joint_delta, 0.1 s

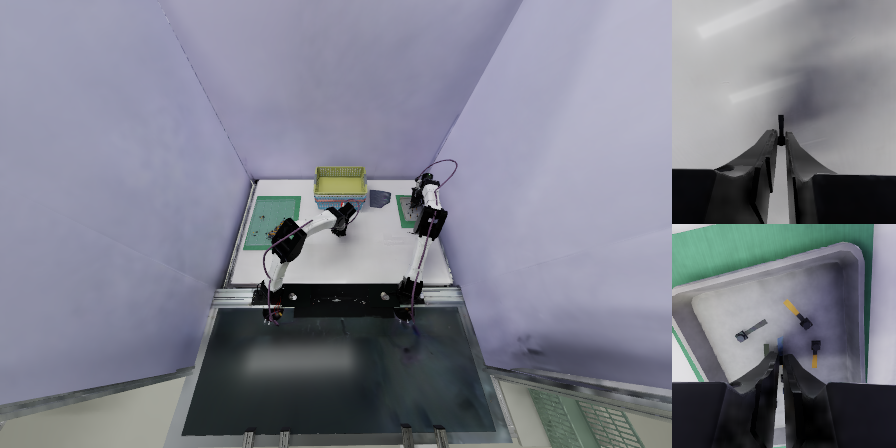R joints -19 149 137 -56 -2 -5, 530 -467 24, 36 -7 -93, -21 -98 -1, 6. L joints -46 122 94 -43 -9 -27, 324 -11 38, 34 -11 -93, -30 -95 0, 6. Camera -169 17 954, 52 -1 -85, -1 -100 1

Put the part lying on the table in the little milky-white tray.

R501488484530501500494 L500511472524501500496
